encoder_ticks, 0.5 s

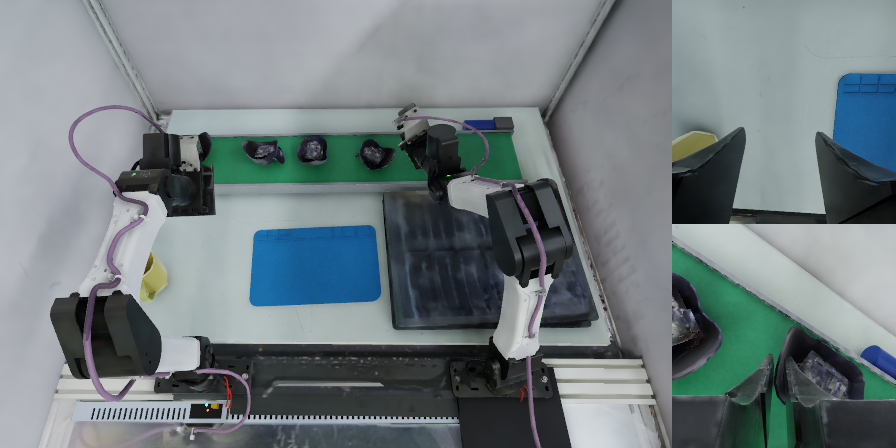R joints 16 115 68 28 0 -25, 543 -160 121, 91 27 -32, 39 -83 41, 7. L joints 3 78 67 -47 -1 1, 315 326 174, 54 3 -84, 6 -100 0, 56. Camera -173 9 950, 50 2 -86, 1 -100 -2
2234,3353,2821,2363,2045,1759,7,2083,2933,2808,1516,2037,2054,56

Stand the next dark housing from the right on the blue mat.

2360,3241,2775,2316,2198,1797,0,2083,2933,2808,1516,2037,2054,56
